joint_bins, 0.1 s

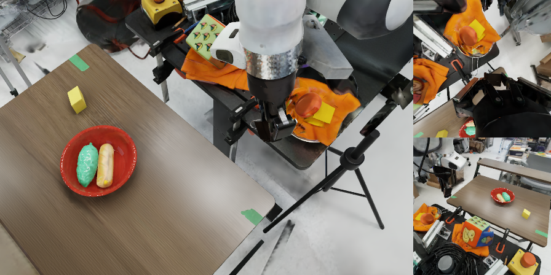R joints 54 6 -18 -155 43 164 22, 348 232 100, 0 21 -98, 46 87 19, 43. Camera 639 383 686, -29 -33 -90, -73 68 -2

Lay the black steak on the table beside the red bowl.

125 135 126 137 126 121 132 7
